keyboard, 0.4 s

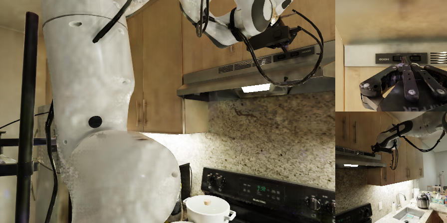R 468 -277 714, 73 38 57, -61 0 79, 0. Camera 676, 0 -5 100, 100 1 0

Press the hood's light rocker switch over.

-
